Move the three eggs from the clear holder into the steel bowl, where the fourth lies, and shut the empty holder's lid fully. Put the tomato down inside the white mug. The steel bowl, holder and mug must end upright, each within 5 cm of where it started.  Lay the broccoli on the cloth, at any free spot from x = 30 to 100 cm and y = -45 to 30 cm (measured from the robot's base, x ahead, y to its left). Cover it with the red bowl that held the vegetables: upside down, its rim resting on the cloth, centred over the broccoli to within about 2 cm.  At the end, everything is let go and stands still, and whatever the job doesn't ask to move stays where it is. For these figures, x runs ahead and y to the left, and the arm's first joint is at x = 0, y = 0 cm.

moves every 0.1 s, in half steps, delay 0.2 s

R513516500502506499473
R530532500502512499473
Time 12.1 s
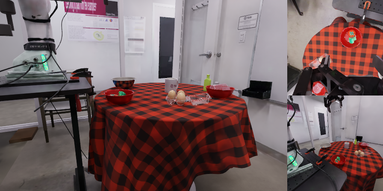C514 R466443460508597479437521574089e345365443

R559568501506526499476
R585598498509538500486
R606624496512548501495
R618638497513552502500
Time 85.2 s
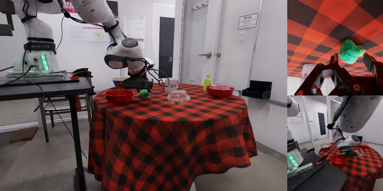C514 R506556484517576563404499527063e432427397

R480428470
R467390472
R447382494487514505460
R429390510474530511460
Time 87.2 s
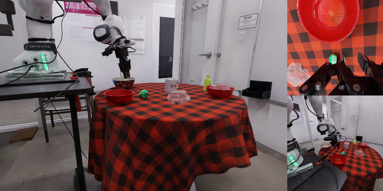C514 R480535485519598489454519587036e418378495

R462496484462554504500e349580651
R458502479458552502500e365588629
R466508473463538499500
R473514465470526495500
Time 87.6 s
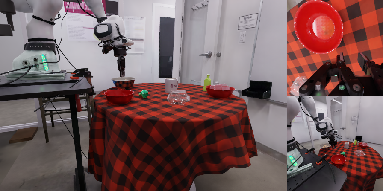C514 R472534489509597477472524593036e399382513

R490510460482518496500
R502504461489512497500
R507498467495510498500
R507496474497508499500
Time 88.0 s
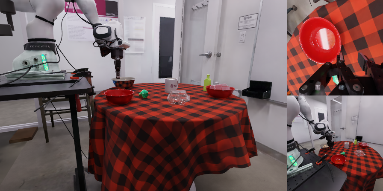C514 R467536489507593465482536592036e386390523

R504496478497508499500
R504498478497508499500
R503498480497506499500
R501500484
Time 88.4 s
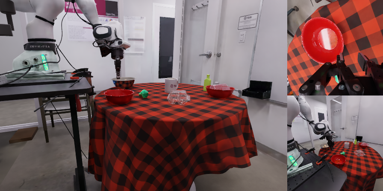C514 R467536487507593464484537592036e387390523

R499500489
R497500495
hold
hold
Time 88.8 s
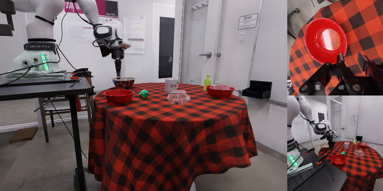C514 R468536485506593463486537592036e388390523

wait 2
R502520495
R504538487
R509566477
R517584468
R523590466
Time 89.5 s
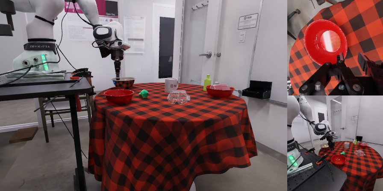C514 R467538484505593463486538592036e390391523

R525590466
R523574475
R520558483
R516542492
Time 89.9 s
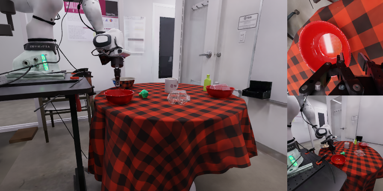C514 R467549479505592462487538592036e400398525

R514532497
R512522501502498499464
R510516502502498499464
R509512500502498499467
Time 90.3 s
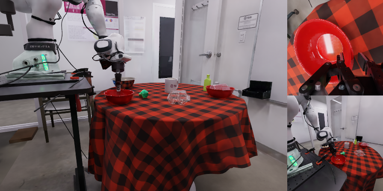C514 R468555477505592462487538591034e406403526

R506510499502498499477
R506510499502498499486
R506510499502498499493
R506510499502498499493
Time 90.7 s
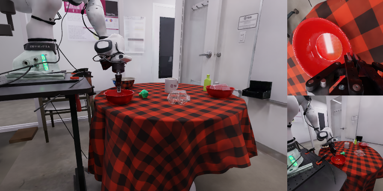C514 R469555477505592462487538591007e407403526

R506510499500498500493
R504496498
R502482499e495484494
R500464500e481468490
